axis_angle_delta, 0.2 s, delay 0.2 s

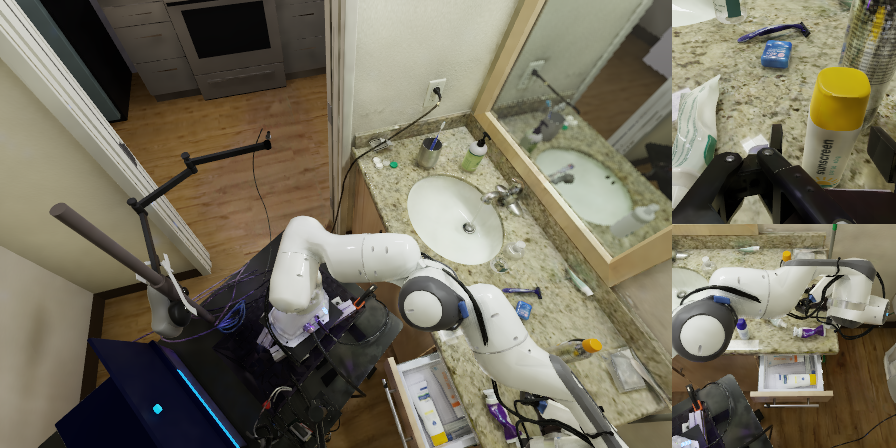R 650 254 71, -30 84 -46, 94 33 -1, 65. Camera 296 -186 996, -35 39 -85, 74 67 0

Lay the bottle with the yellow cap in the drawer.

position: 0.0 1.4 -0.4; rotation: 0.78 -0.16 -0.61 1.6; gripper: 6.6
